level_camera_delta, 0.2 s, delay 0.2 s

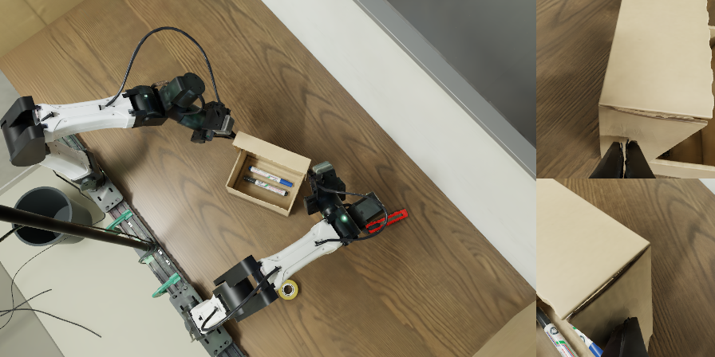R 111 1026 248, -37 46 81, 91 3 41, 0. L -93 1022 350, 77 59 -22, -28 1 -96, 0. Camera 1225, 0 97 23, 100 0 0

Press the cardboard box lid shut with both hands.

R476530459502497498500 L474531444498502501500
